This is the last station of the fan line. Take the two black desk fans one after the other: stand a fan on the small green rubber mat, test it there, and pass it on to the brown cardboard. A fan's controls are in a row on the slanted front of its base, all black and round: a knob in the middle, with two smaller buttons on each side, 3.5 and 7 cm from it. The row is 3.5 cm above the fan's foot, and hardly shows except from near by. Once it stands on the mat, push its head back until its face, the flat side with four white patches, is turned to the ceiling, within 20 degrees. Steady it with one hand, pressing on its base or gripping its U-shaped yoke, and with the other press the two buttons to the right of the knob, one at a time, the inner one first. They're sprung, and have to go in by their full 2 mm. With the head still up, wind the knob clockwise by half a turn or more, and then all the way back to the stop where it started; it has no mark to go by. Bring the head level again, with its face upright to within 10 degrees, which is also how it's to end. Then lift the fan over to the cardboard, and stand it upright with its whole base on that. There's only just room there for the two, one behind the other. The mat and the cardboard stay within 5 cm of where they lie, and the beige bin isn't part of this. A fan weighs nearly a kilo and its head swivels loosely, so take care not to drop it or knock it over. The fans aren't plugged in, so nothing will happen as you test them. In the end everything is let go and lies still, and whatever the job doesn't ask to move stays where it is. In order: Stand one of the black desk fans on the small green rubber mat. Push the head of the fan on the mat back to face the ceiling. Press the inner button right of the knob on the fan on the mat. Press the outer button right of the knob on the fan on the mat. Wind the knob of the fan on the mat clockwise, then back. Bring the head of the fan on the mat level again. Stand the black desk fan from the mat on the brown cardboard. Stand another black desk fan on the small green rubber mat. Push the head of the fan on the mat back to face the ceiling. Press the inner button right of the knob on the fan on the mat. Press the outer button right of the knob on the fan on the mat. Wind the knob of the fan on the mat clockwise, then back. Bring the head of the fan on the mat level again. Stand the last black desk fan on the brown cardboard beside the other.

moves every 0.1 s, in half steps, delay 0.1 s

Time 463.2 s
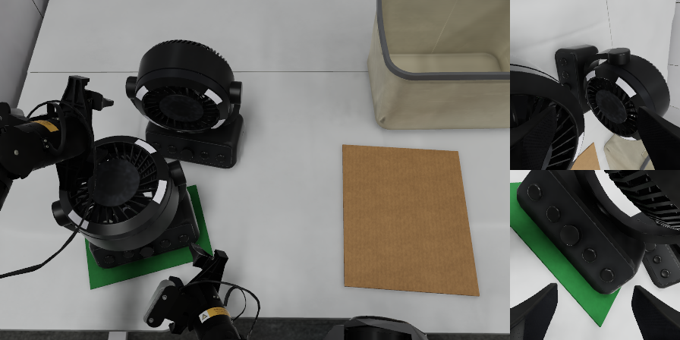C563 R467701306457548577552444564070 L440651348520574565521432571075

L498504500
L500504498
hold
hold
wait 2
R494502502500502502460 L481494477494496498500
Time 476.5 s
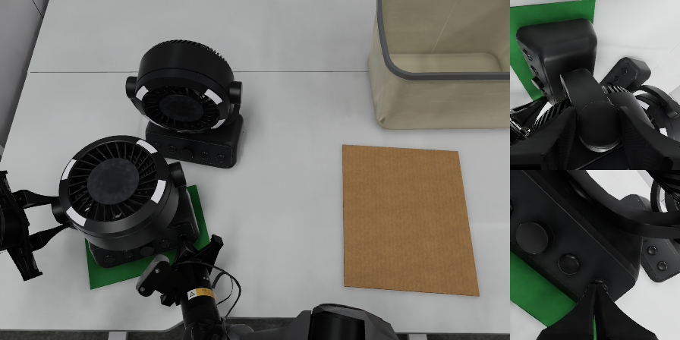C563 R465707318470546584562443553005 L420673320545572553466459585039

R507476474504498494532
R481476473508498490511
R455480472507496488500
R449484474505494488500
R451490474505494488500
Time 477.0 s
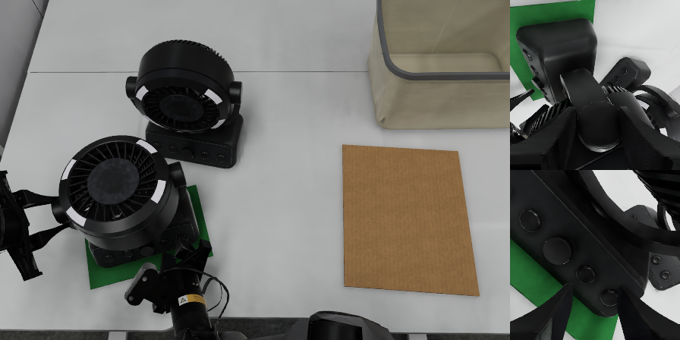C563 R461705316469546583559440554042 L420673320545572553466459585039

R459494478504496490500
R463496480504498490500
R469494481504498492500
R475494483504500492500
R485494487504500494500
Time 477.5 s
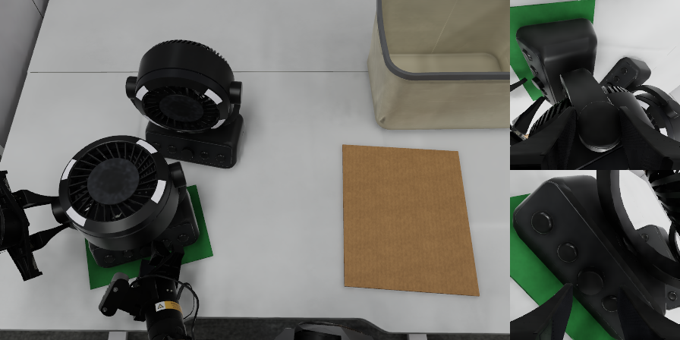C563 R450705312468546583551435556042 L420673320545572553466459585039

R494496492
R500498496
R500500502
R500502506
hold
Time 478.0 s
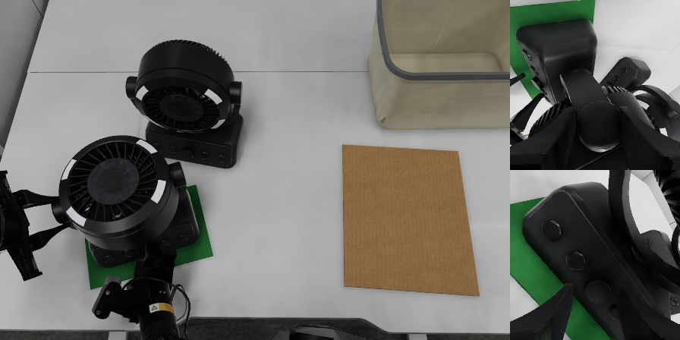C563 R448706312468546583549433556042 L420673320545572553466459585039

R500500506
R498500508
R498498504
hold
R500496496
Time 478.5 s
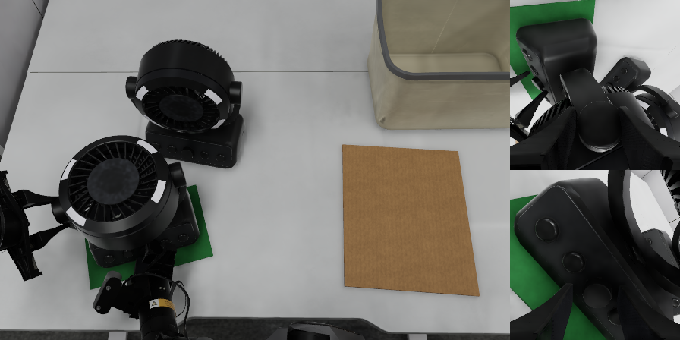C563 R448707314469546583550433555042 L420673320545572553466459585039

R500494496
R500494496
R500496496
R500496496
R500496498
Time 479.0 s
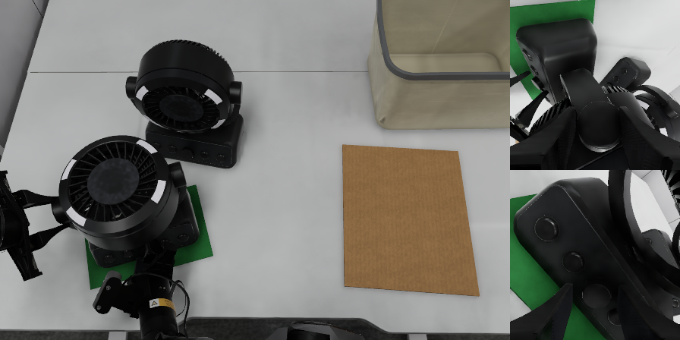C563 R448707314469546583549433555042 L420673320545572553466459585039

R502496498
R500496500
R500496500
R500496500
R500496500
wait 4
R500498500500500500478
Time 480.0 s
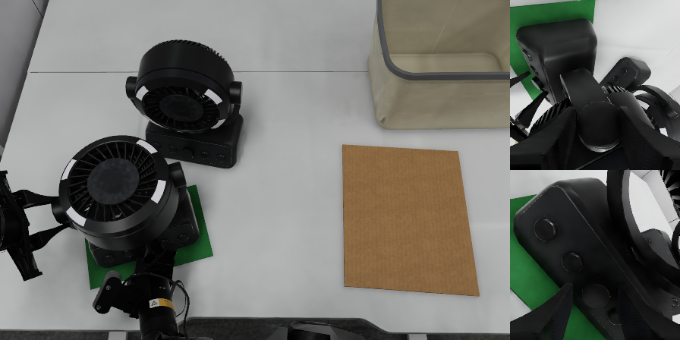C563 R448706314469546583549433555042 L420673320545572553466459585039

R500496500498500502478
R502498500498502502489
R500498500498502502494
R500498500486518535494
R500498500473536567494
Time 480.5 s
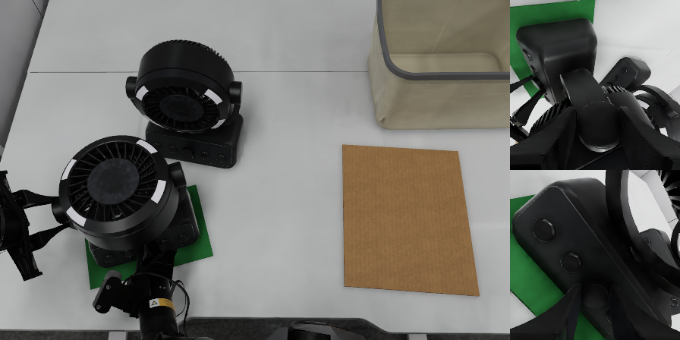C563 R448706314469546583550433555027 L420673320545572553466459585039

R500498500464550594504
R500498500461554602500
R500498500461554604500
R500498500461554604500
R500498500461556604500
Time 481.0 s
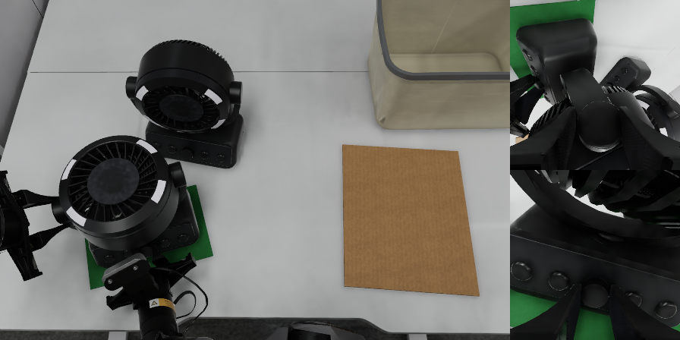C563 R448706314469546583592490539027 L420673320545572553466459585039

R500498500461554604500
R500498500461554604500
R500498500461554604500
R500498500473538569500
R500500500486520537500
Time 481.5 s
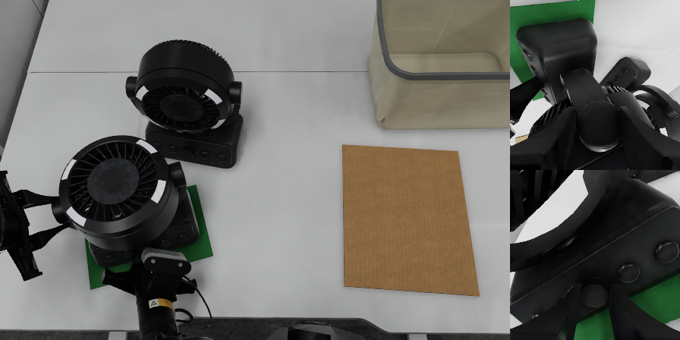C563 R448706314469546583580559497027 L420673320545572553466459585039

R500498500497506512500
hold
hold
hold
hold
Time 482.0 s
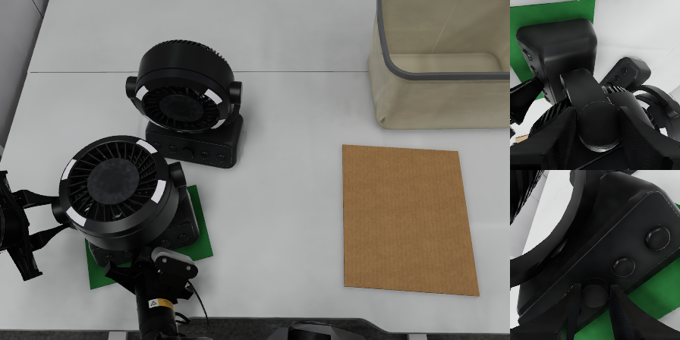C563 R448706314469546583573567489027 L420673320545572553466459585039

R500498498500500500522
R502496496500498498522
R504494490502498496514
R507498488
R507504488502498494500
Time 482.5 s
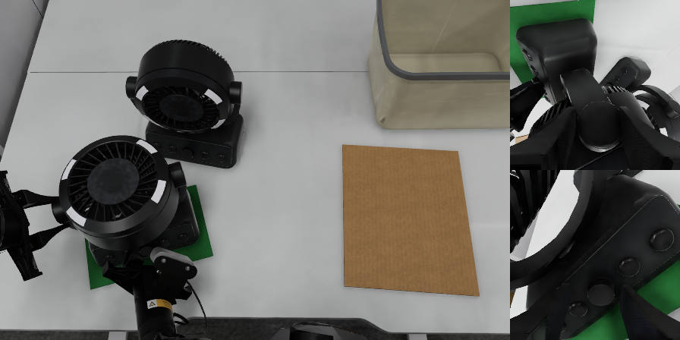C563 R448704313469545583572568490048 L420673320545572553466459585039

R508510494503494486500
R506510500505490478500
R506510502519472443500
R506510502532456412500
R506512502541444390500
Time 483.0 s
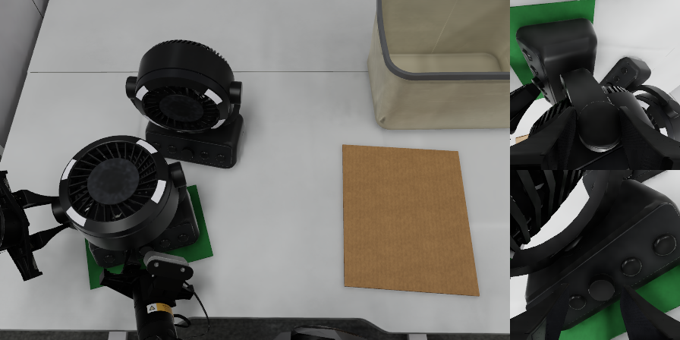C563 R448703312468545583583556501048 L420673320545572553466459585039

R506512502543440382500
R506512502545440380500
R506510502545438380500
R506510504545440380500
R506510502545438380500
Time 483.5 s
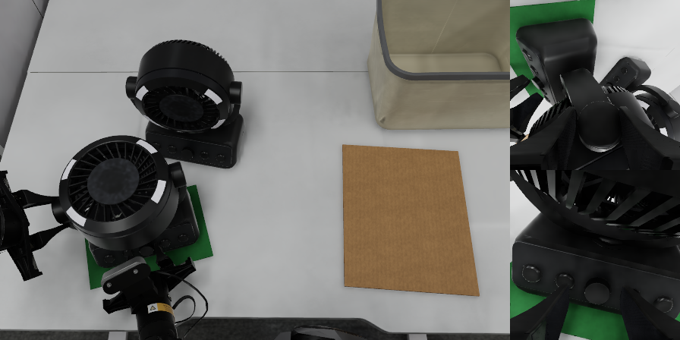C563 R448703312468545583587478545048 L420673320545572553466459585039

R504512506534454410500
R502514510521470441500
R501514512511486471500
R499516514505494486500
R499516514502498494500
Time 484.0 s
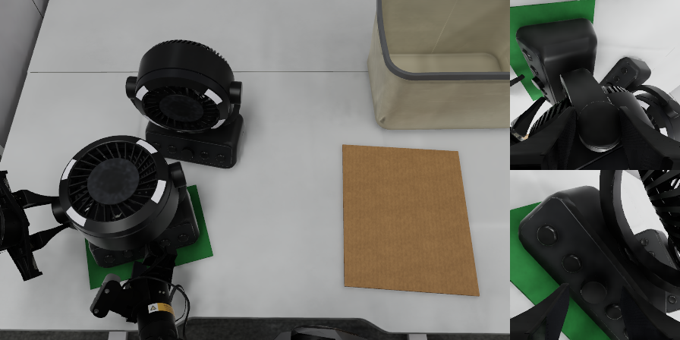C563 R448704312468546583552435555048 L420673320545572553466459585039

R501514512
R500514508
R500514508
R500514508
R500514506
R498512506
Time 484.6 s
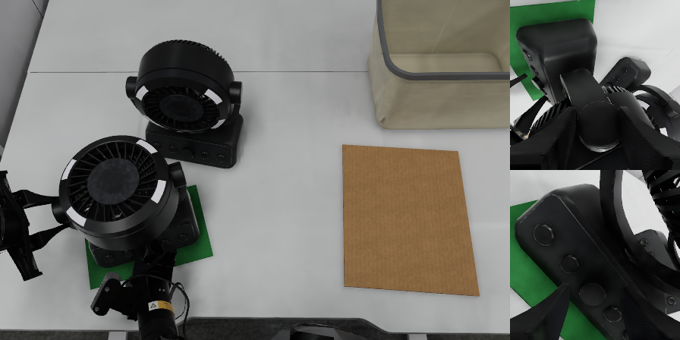C563 R448704313469545583551434555048 L420673320545572553466459585039

R498508502
R496504500
hold
hold
hold
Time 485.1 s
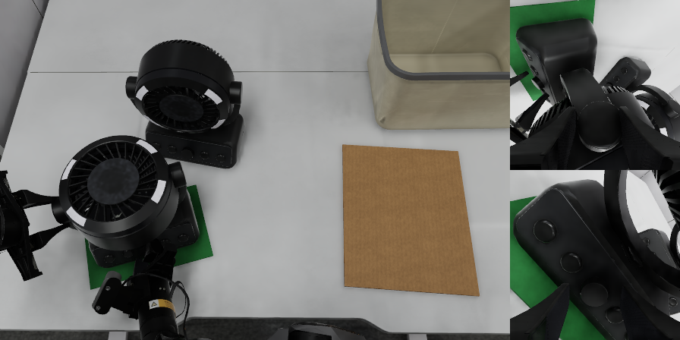C563 R448706314469546583550433555048 L420673320545572553466459585039

hold
hold
R500502502500500500490
R500504504500500500490
R500504504500500500495
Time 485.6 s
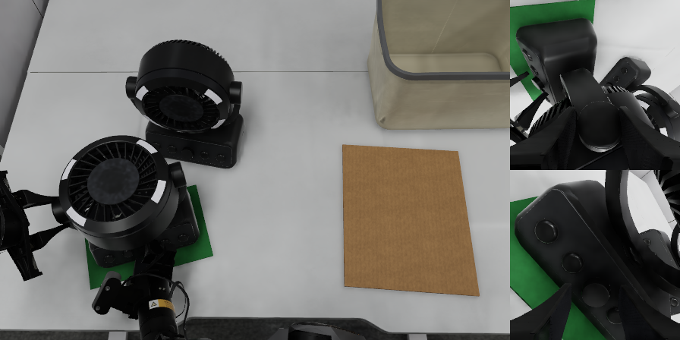C563 R448706313469546583550433555044 L420673320545572553466459585039

hold
hold
hold
hold
R500500500500500500482
R500500500500500502482
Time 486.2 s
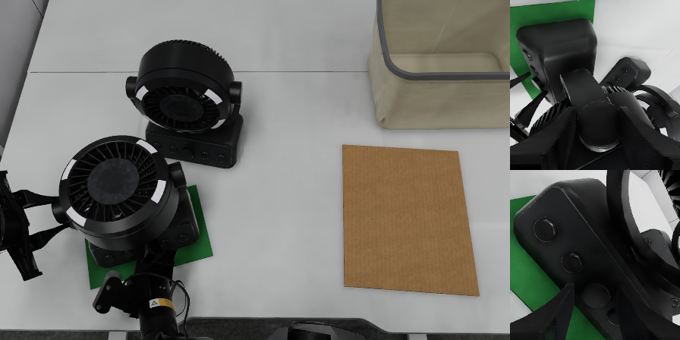C563 R448706314469546583550433555035 L420673320545572553466459585039

R500500500498502502490
R498502498498502502494
R498500498486518535494
R498500500473536569494
R498500500462550596504
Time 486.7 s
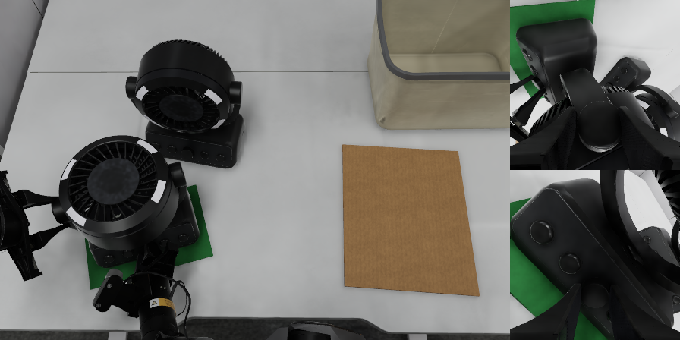C563 R448706314469546584558439554027 L420673320545572553466459585039

R498500498459554604500
R498500498459556606500
R498500500457556608500
R498500498457556608500
R498500498459556606500
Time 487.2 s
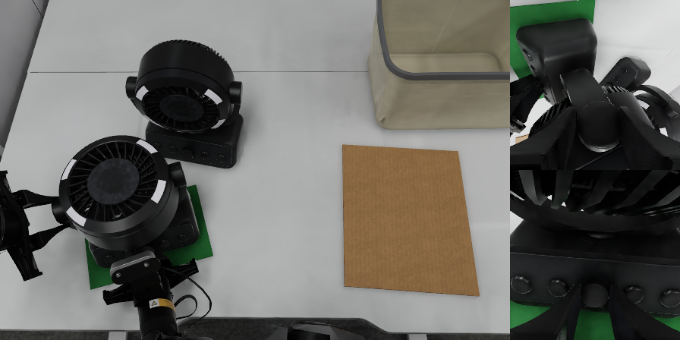C563 R448706314469545584595508530027 L420673320545572553466459585039

R498500498459556606500
R498500498459556606500
R498500498471538573500
R498500498484520539500
R498500498507486478500
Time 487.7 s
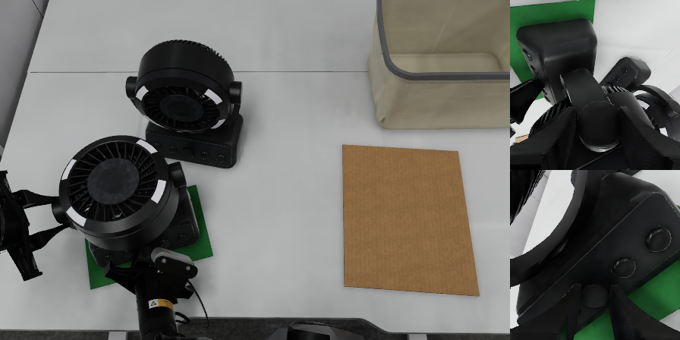C563 R448706314469546584574567490027 L420673320545572553466459585039

R498500498523464433500
R498500498536448404500
R498500498539442392500
R498500498541440388500
R498500498543438386500
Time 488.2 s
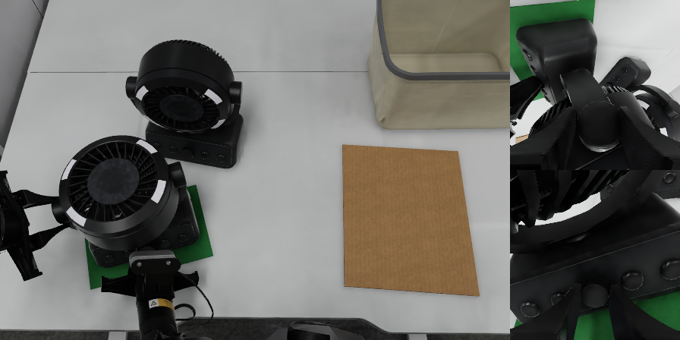C563 R448706314470546584594528519027 L420673320545572553466459585039

R498500498543438388500
R498500498541440388500
R498502498541440388500
R498500498543438386500
R498500498529458423500
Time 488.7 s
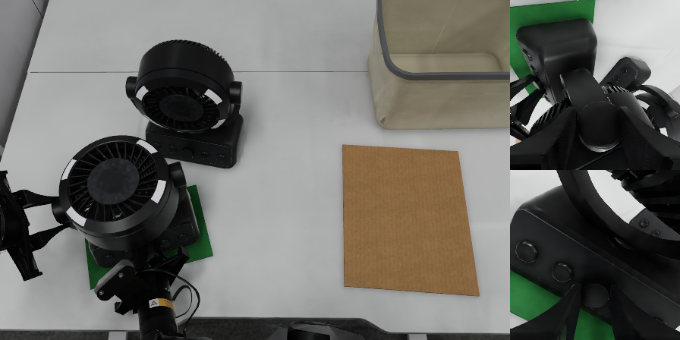C563 R448706314470546584570451552027 L420673320545572553466459585039

R498500498516476457500
R498500500505490486500
R498500498502496496500
hold
hold
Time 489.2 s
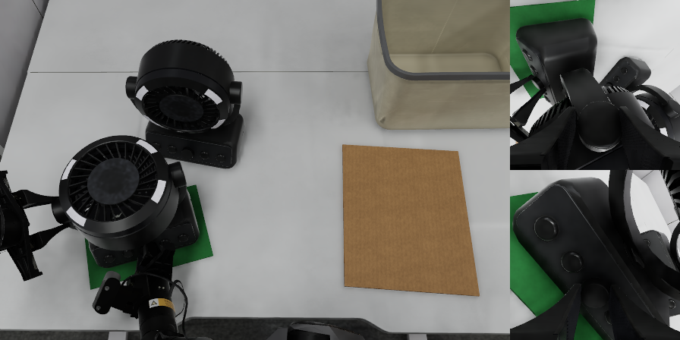C563 R448706314470546584547431555027 L420673320545572553466459585039

R500498496500498498522
R502496496500498498522
R506494492500500500514
R511490487
R511488487
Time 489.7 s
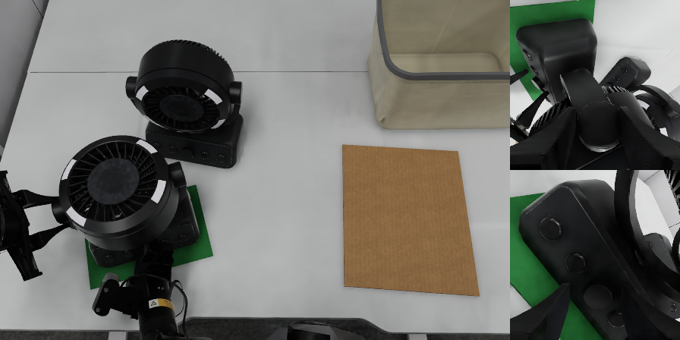C563 R448706314469546583545430556048 L420673320545572553466459585039

R508488492497508512500
R506490496493514520500
R506492498479534559500
R506492498464552592500
R506494498455564616500
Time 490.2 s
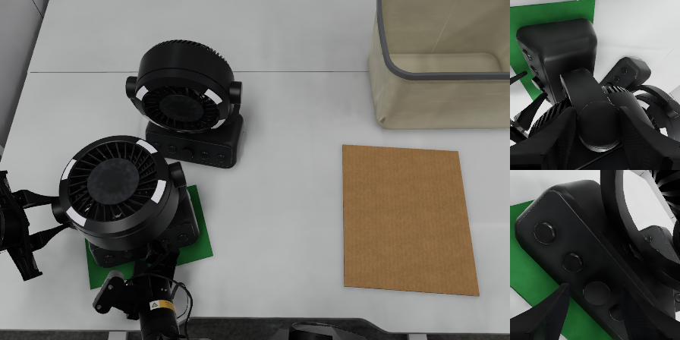C563 R448706313468546583554437556048 L420673320545572553466459585039

R506494498452568624500
R506494498450570626500
R506494498450570626500
R506494496450570626500
R506494496450570626500
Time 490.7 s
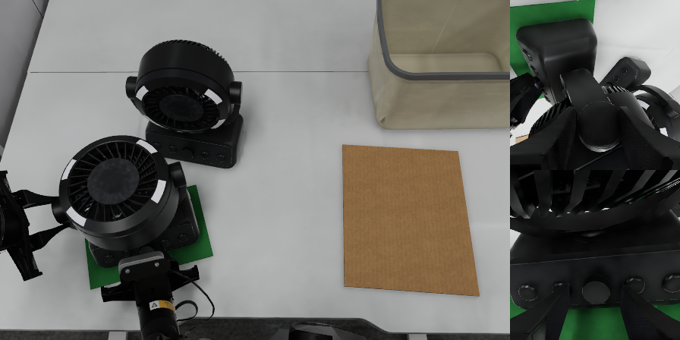C563 R448706313468546583595517527048 L420673320545572553466459585039

R504496500464552594500
R502498506477536561500
R500498508489518527500
R498500508495508512500
R502504506498506504500
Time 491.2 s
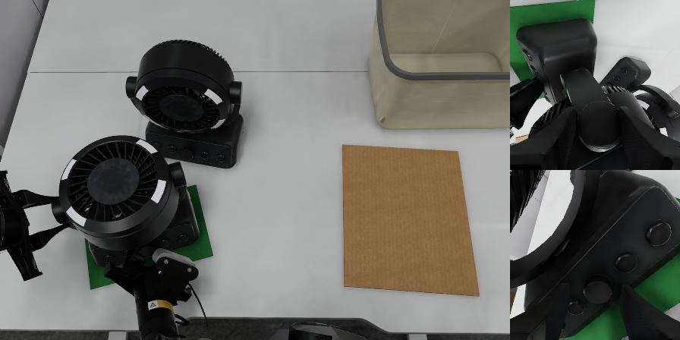C563 R447705313468546583570571488048 L420673320545572553466459585039

R506506506
R506504504
R506502504
R506500504
R508500504
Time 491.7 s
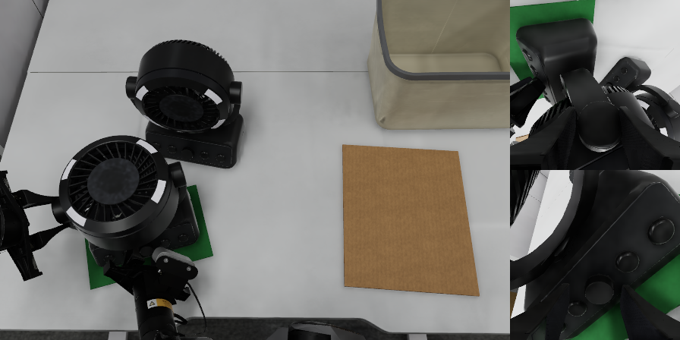C563 R447705314467546583569571488048 L420673320545572553466459585039

R508500504
R508500504
R506502502
hold
hold
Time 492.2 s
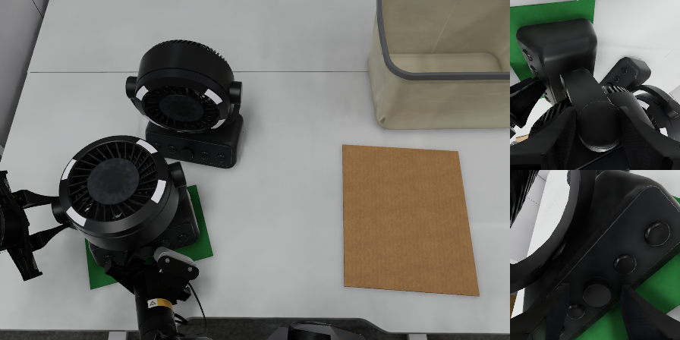C563 R448705314469546583568572486048 L420673320545572553466459585039

hold
hold
R502502500500498498472
R502502500500498498472
R502502500500498498485
R500500500500498498495
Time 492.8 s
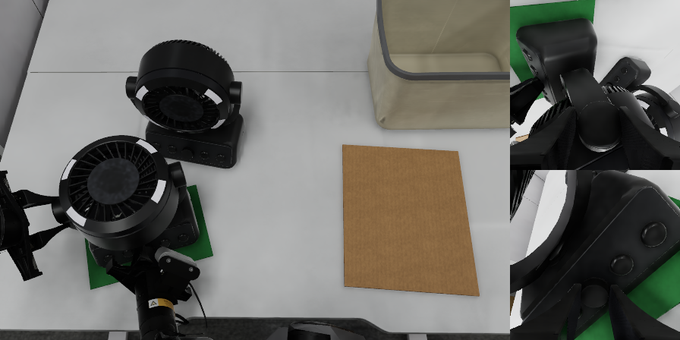C563 R448706314469546583569571486026 L420673320545572553466459585039

R500500500514478461495
R500500500527460427494
R500500500538446400504
R500500500541440390500
R500500500543440388500
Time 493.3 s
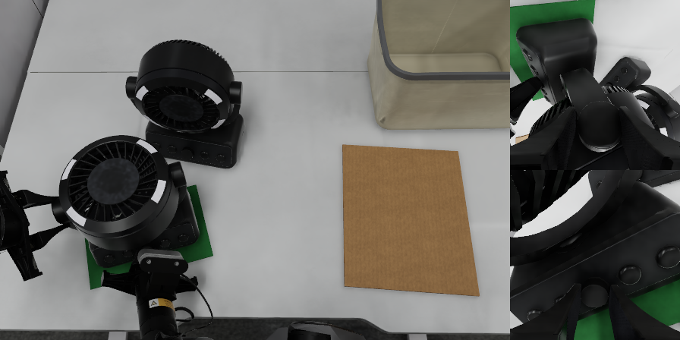C563 R448706314469546583590542510027 L420673320545572553466459585039

R500500500543440388500
R500500500543440388500
R500500500543440388500
R500500500543438386500
R500500500543438386500
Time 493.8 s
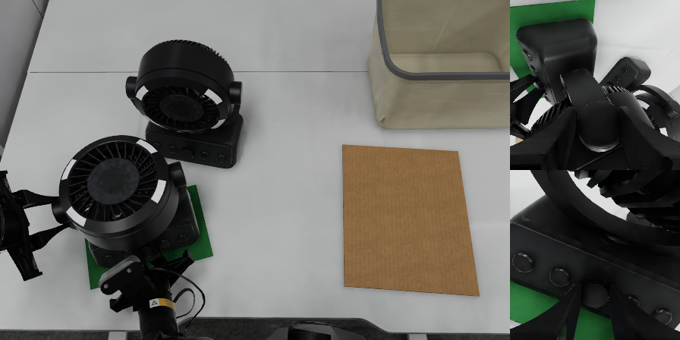C563 R448706314469546583579464549027 L420673320545572553466459585039

R500500500531458423500
R500500500516478459500
R500500500507490484500
R500500500505492486500
R500500500505492488500
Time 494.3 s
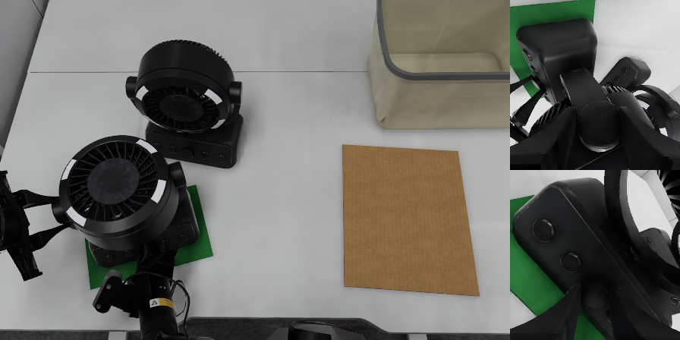C563 R449706314469546583550433555027 L420673320545572553466459585039

R500500500505492488514
R500500500504494490512
R500500500500498498507
R498496498498502506500
R496496498496502508500
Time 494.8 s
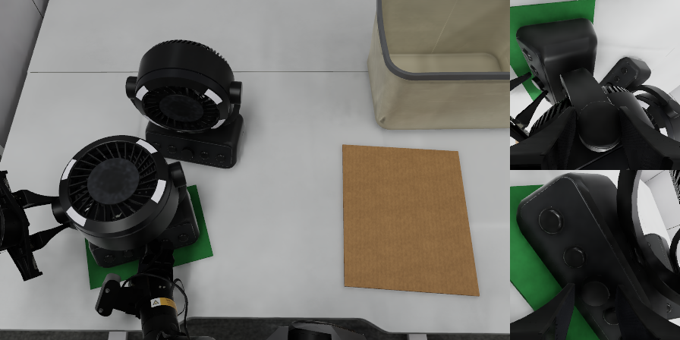C563 R449707314470546583541427555038 L420673320545572553466459585039

R496496498496502508500
R508476466498498510500
R521454435498494510500
R523430423497494522500
R517414423496494534500
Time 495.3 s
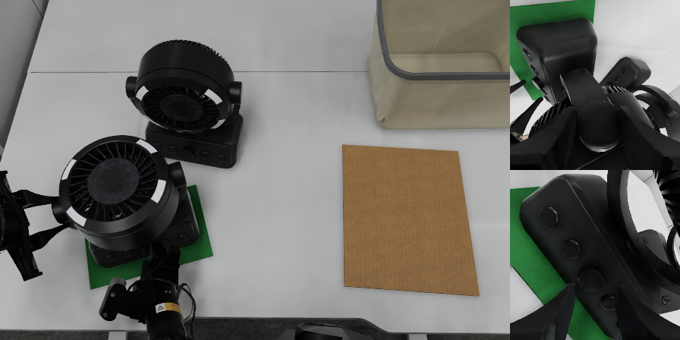C563 R452705312468546583544430556038 L420673320545572553466459585039

R518410445494496542500
R518410463492496544500
R517408481490496544500
R516406489488492545500
R516400505486490543500
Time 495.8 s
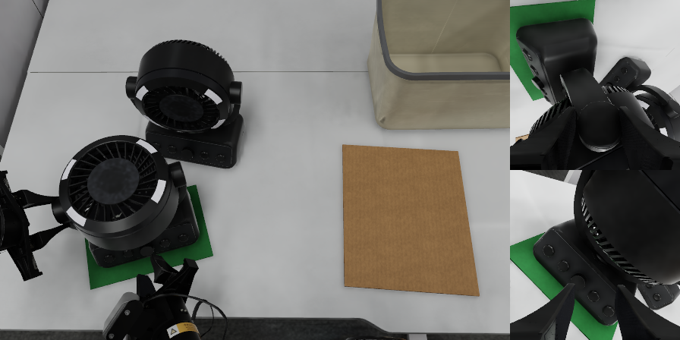C563 R456685300452539579559448561038 L420673320545572553466459585039

R521394519486490543500
R526390537488490539500
R528390543488490537500
R512402548486490537500
R496414546482492537500
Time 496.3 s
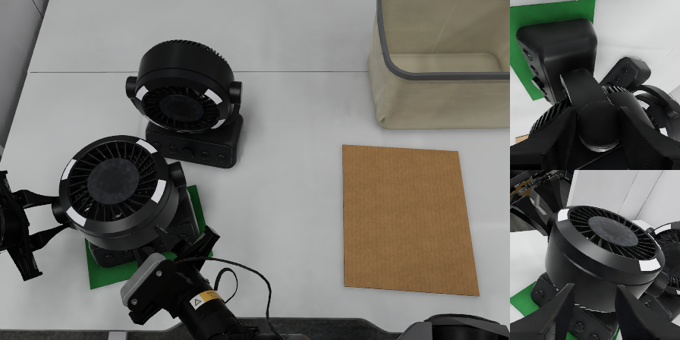C563 R460664305439531573567470568038 L420673320545572553466459585039

R464446542476496535500
R436466537471498533500
R443482523479498523500
R470526495477502519500
R495558472473508519500
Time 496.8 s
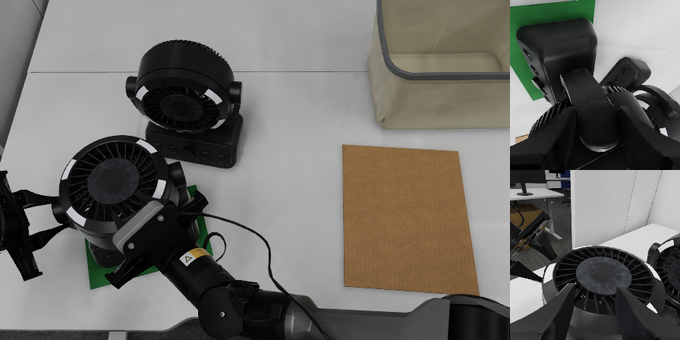C563 R453652314430526567569499572038 L420673320545572553466459585039

R502574464467510522500
R504578464467512522500
R503582476467512522500
R499598482465512522500
R496606492463510520500
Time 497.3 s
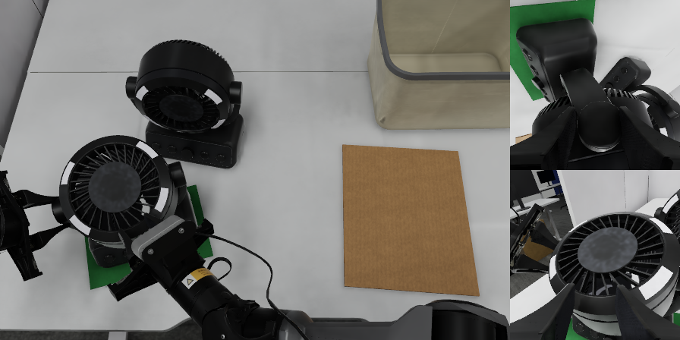C563 R454661309431527567572523565038 L420673320545572553466459585039

R494608498463510520500
R493602514465510520500
R491592528465512520500
R488580547467514522500
R485570557467514522500
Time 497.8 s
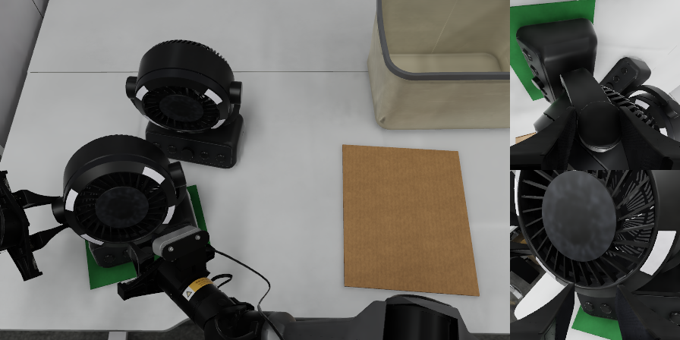C563 R453681309431534564570552549038 L420673320545572553466459585039

R486542545477510515500
R488524537488506509500
R487516531
R487512531
R489510529
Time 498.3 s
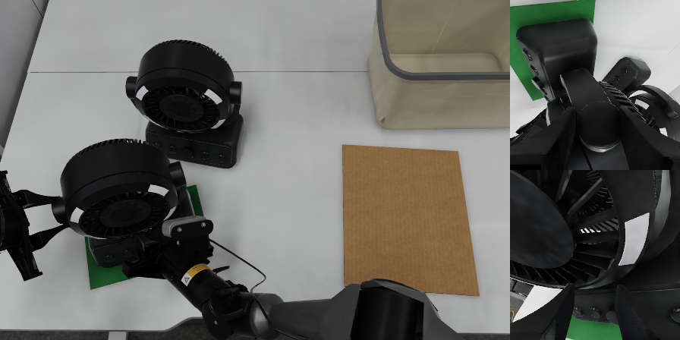C563 R451689315432538562569562537038 L420673320545572553466459585039

R493504520
R495498516
R504494504
R514492497
R518490493
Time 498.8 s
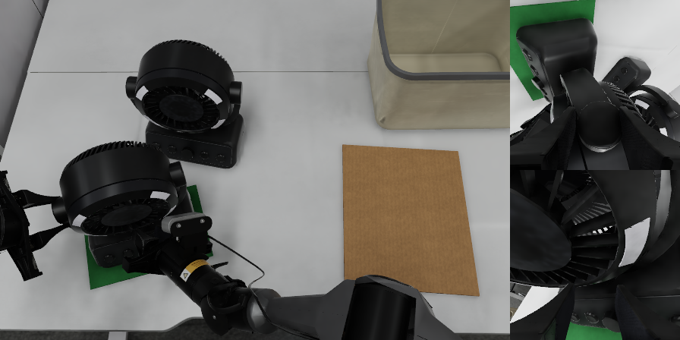C563 R451691317432538562569562537038 L420673320545572553466459585039

R518488491
R514484491506500504500
R514484489506500504500
R511484487
R511486487
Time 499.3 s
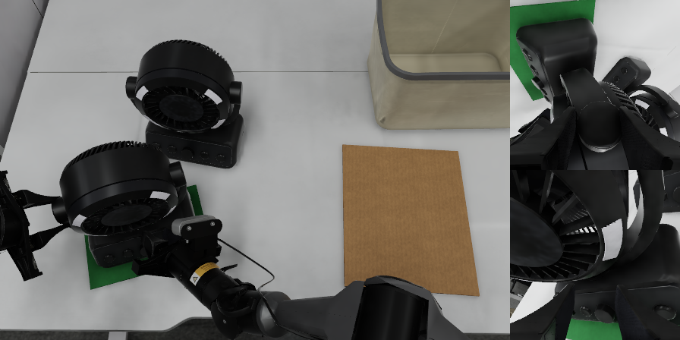C563 R455691317432538563569563536038 L420673320545572553466459585039

R508486490
R504488494
R500488498
R498490498
R496490498
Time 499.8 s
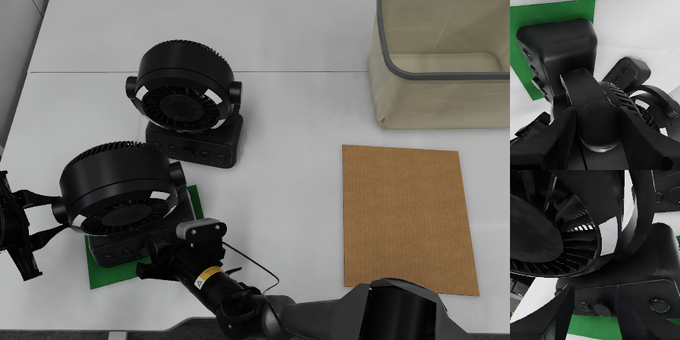C563 R456690315432538563569563536038 L420673320545572553466459585039

R496490498
R498492498
R498494500
hold
hold
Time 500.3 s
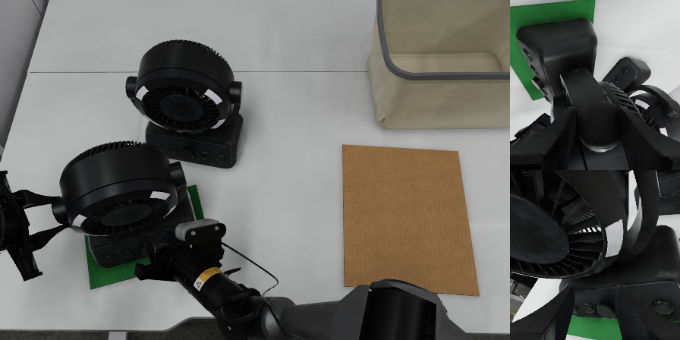C563 R456689315432536563568563537038 L420673320545572553466459585039

hold
R503456486498496508540
R509416472497492516540
R514384461491488524533
R518378459487486527513
